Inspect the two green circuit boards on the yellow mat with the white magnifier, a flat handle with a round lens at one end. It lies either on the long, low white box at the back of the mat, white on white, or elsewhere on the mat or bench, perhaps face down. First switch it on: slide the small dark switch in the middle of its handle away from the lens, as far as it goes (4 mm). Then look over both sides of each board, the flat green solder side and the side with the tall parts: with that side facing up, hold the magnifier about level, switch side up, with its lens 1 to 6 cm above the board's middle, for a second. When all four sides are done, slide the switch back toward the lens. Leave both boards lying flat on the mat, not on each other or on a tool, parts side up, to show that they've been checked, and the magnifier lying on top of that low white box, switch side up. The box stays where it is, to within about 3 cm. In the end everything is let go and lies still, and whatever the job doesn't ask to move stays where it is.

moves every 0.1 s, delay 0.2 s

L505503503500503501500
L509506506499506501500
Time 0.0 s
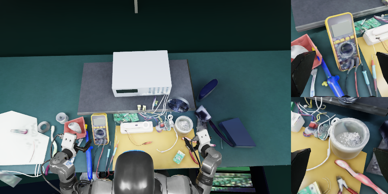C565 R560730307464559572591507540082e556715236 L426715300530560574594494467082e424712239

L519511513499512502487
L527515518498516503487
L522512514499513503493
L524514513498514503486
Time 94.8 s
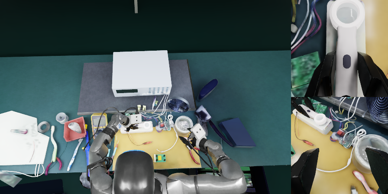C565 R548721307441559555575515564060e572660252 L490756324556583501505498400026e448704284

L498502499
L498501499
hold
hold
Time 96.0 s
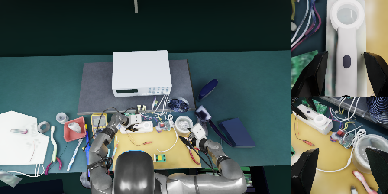C565 R548721307441559555575515564060e572660252 L489757324556583501505498400048e447704283

hold
L499495500
L499490500
L500480500
L501472500
L502472500
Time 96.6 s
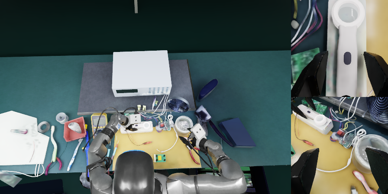C565 R548721307441559555575515564060e572660252 L488755324555584502506499400048e446703283

L503477499
L503487499
L502492500
L502495501
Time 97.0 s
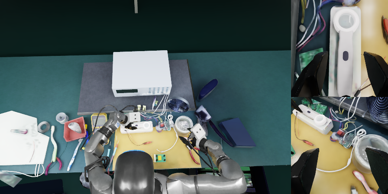C565 R548721307441559555575515564060e572660252 L488748324555583502506499400048e443701284

L502496501
L502496502
L502496502
L501497501
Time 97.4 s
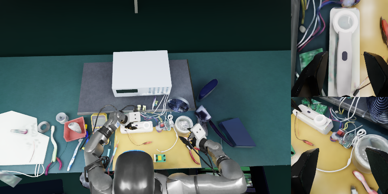C565 R548721307441559555575515564060e572660252 L488747324555583502506499400048e443700284

hold
hold
hold
L500502500500501500460
L499505500500501500460
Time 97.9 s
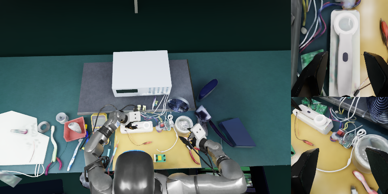C565 R548721307441559555575515564060e572660252 L488746324556583502506499400048e443700284

L498507500500501500466
L498506499500501501486
L497508498
L497510497
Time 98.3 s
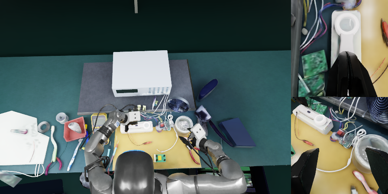C565 R548721307441559555575515564060e572660252 L488747325557582502505499400000e443700284

L496511497
L497509497
L497509498
L497510498
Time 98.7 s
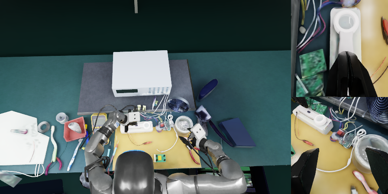C565 R548721307441559555575515564060e572660252 L488749324557582501505498400000e444701284

L497510498
L497510497
L498510498
L498510498
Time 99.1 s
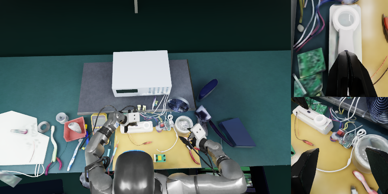C565 R548721307441559555575515564060e572660252 L487750324557582501505498400000e444702283

L498510498
L498511498
L499511498
L498510498
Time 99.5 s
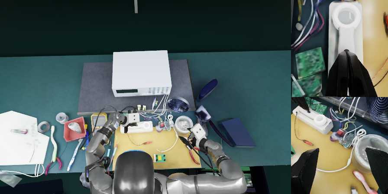C565 R548721307441559555575515564060e572660252 L487752324557582501505498400000e444702283

L497511497
L500500500500500500500
L500500500
hold
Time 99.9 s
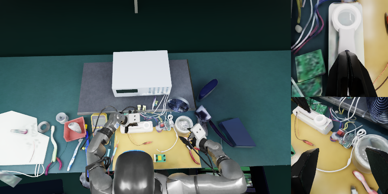C565 R548721307441559555575515564060e572660252 L488753325558581501503499400000e445703283

hold
L493509494498500504500
L486516489496499507500
L492514489496500505500
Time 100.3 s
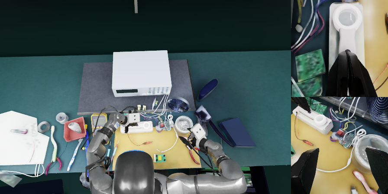C565 R548721307441559555575515564060e572660252 L488753325558582501504499400000e445703283

L498512490496500504500
L501512490496500503500
L502512491496500503500
L500512491496501503500
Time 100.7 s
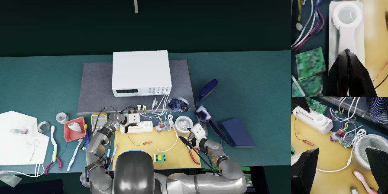C565 R548721307441559555575515564060e572660252 L488753325556582502504500400000e445703283

L498512491496501503500
L500503495498500501500
L503494499500500500500
L505486499500500500520
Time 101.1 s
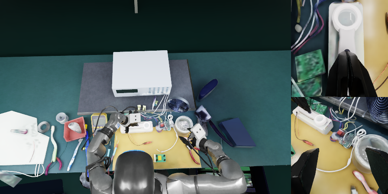C565 R548721307441559555575515564060e572660252 L489753324556583502504499400000e445702284

L506478501500500500520
L503483500500500500540
L499493498499500500530
L497499498500500500517
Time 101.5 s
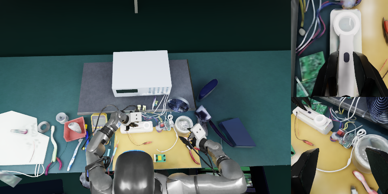C565 R548721307441559555575515564060e572660252 L490747325555583502504499400031e445701284

L498501499
hold
L499502498
L499502498
